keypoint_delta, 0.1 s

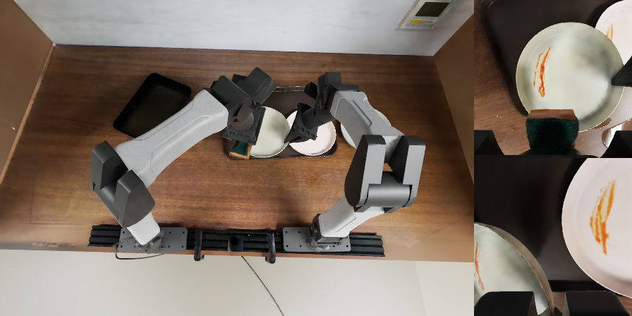R 167 715 327, -43 90 12, 86 44 -26, 3. L 22 635 288, 17 95 27, 95 -8 -30, 39. Camera 808, 1 94 35, 100 -1 0

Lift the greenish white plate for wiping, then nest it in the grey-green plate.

R500500500503502498496499501 L501501503495500501503500498
